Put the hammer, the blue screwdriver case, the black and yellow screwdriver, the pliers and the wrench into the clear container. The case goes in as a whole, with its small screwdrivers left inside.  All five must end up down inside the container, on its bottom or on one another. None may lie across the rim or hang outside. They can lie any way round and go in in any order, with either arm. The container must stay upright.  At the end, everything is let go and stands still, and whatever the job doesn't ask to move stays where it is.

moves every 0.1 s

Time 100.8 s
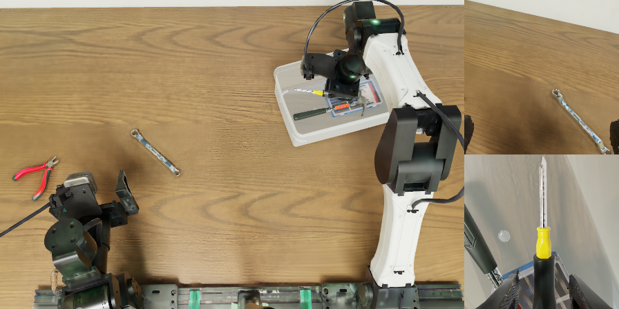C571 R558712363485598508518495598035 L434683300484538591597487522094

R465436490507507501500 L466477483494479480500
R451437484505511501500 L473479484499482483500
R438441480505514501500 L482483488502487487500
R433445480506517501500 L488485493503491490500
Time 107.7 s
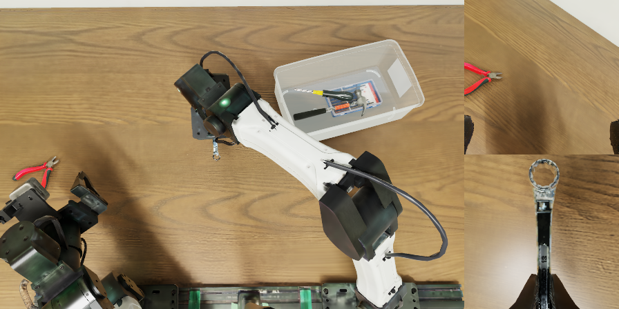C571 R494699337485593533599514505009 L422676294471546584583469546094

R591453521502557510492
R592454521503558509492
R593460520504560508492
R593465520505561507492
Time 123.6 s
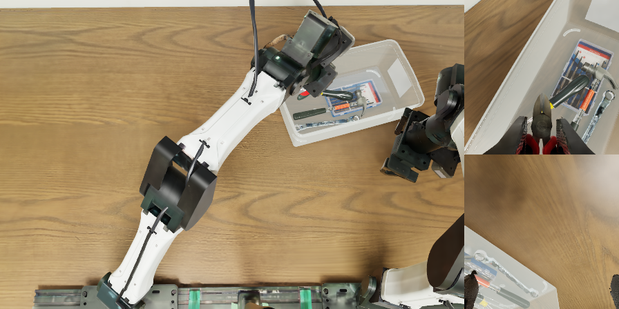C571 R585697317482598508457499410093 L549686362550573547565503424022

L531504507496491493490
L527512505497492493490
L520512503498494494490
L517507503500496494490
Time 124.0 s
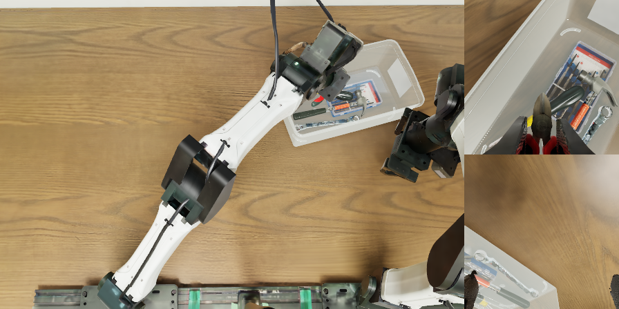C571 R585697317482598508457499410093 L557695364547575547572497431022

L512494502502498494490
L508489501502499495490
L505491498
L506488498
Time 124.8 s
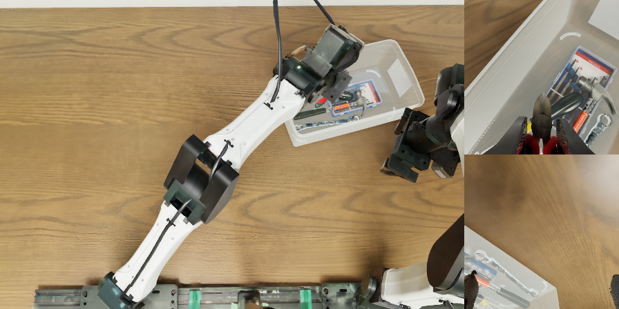C571 R585697317482598508457499410093 L558696364548574548574496432022

L504487500502501498490
L503490500
L502493500
L501494500
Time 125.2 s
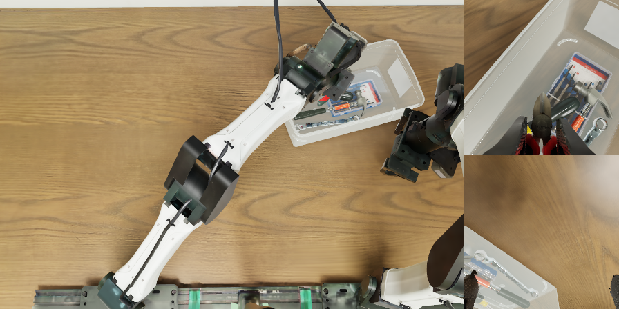C571 R585697317482598508457499410093 L560694364549572549573496432022

L500496500
hold
hold
L498512500498500502490
L496524501497500503490
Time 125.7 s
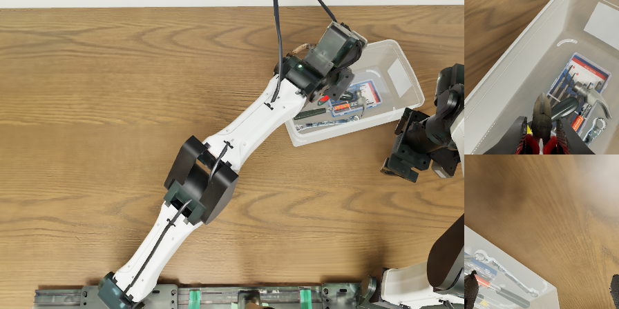C571 R585697317482598508457499410093 L560694364549572549573496432022

L495538501495501505490
L494552501493501507490
L495558499493501508490
L495556498493501507490
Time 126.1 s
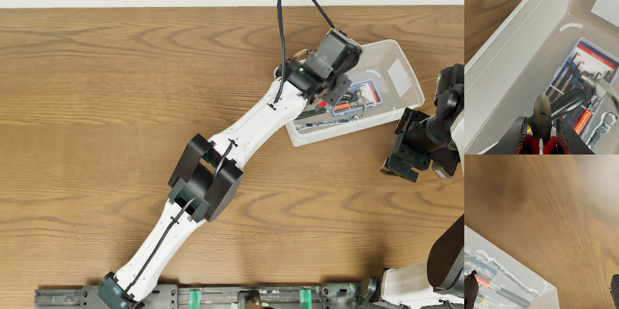C571 R585697317482598508457499410093 L559701364547575546573496432022

L495542499494501506490
L495535498495501505490
L496529500497500504490
L496523500498500503490
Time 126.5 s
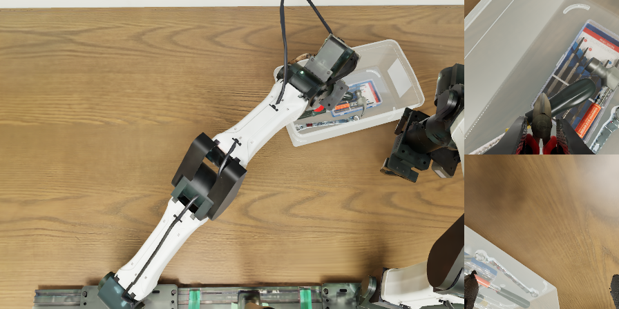C571 R585697317482598508457499410093 L559707363545578543573496432022

L496520500498500502490
L496521500498500502490
L495522499497500503531
L495522499497500503531
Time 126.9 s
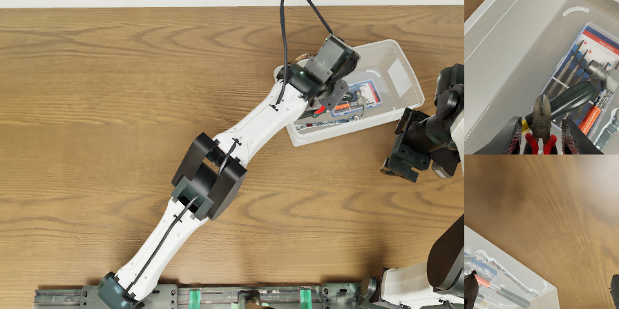C571 R585697317482598508457499410093 L559707364545578544573496432040

L495521499497500503523
L495520499497500503500
L496515499498500502500
L497508500
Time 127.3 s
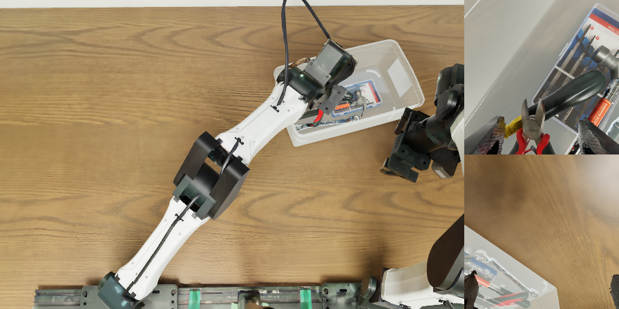C571 R585697317482598508457499410093 L558713363543580541573496431051

L498501502
L499497503
L499498502
L500498501
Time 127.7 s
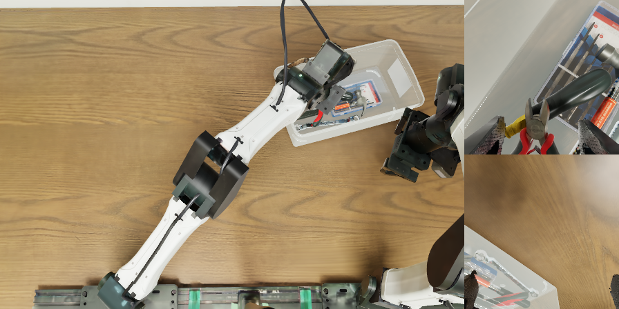C571 R585697317482598508457499410093 L558713363543580542573496432051

L501498500
L501498500
hold
L501498500
L501498500
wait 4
L502487501502500499500
L503475502503500497500
L501461504505500495500
L500448505507499493500
L490430509510498489500
L478414512513496485500
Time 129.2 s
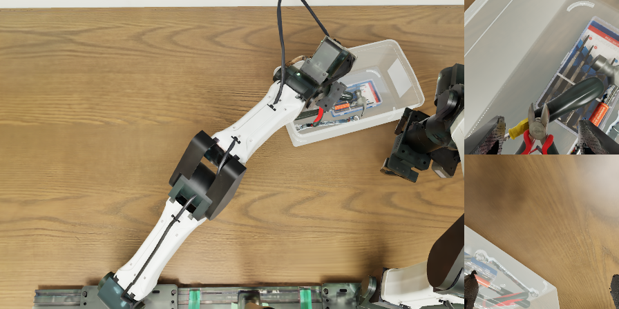C571 R585697317482598508457499410093 L557706365547576545573496432051

L469417514512495484540
L466431514511495484540
L469457513508495487520
L472479511506496489500
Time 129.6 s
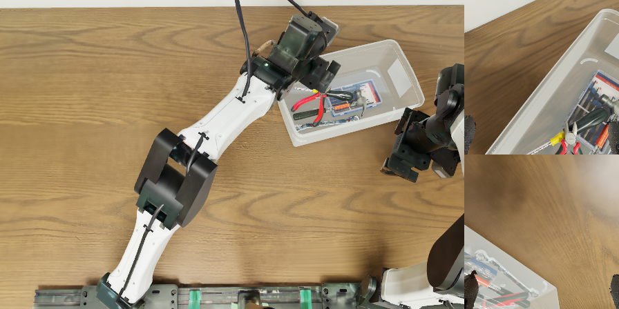C571 R585697317482598508457499410093 L548689371554562557576493435092

L478488508504497491500
L481488506503497493500
L489479501503498495500
L495472499503499495500
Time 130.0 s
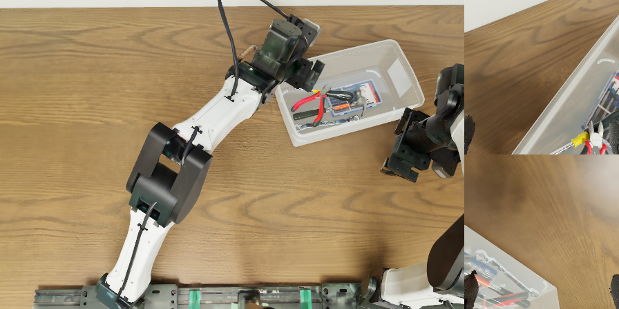C571 R585697317482598508457499410093 L542694375555558560578491438093

L498470497503499496500
L499470497503499496500
L499471497503499496500
L499472497503499496500
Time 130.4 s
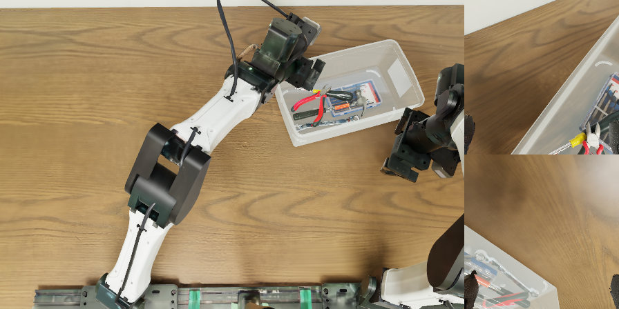C571 R585697317482598508457499410093 L542691375556557560578490438093

L499476497503500497500
L499486499
L500498499
L499505500
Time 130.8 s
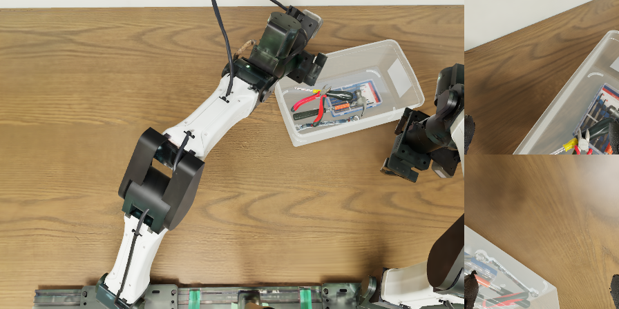C571 R585697317482598508457499410093 L541685374557554562577490437093

L500505500
L500504500
L500504500
L500504501
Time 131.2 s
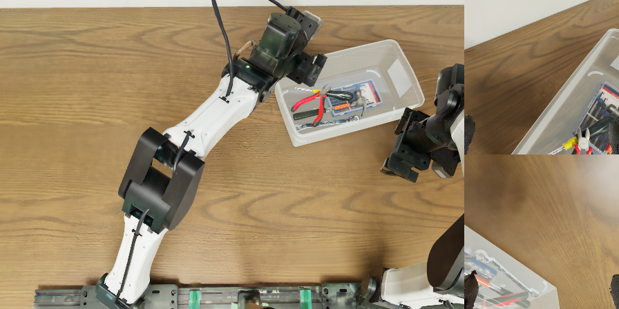C571 R585697317482598508457499410093 L541685374557554562577490437093

L500503501
L500503501
L500503501
L500503501
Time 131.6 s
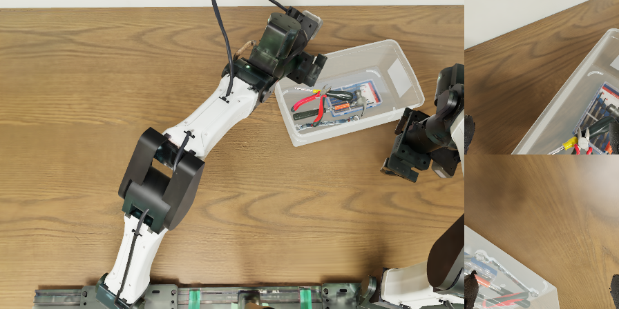C571 R585697317482598508457499410093 L541685374557554562577490437093

L500503501
L500503501
L500503501
L500502501
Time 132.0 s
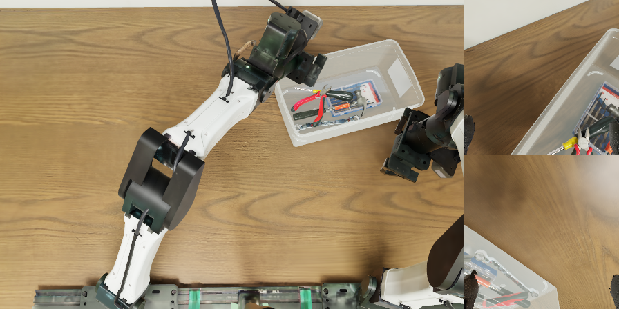C571 R585697317482598508457499410093 L541685374557554562577490437093

L500502501
L500502501
L500502501
L500502500
L500502500
L500502500
done
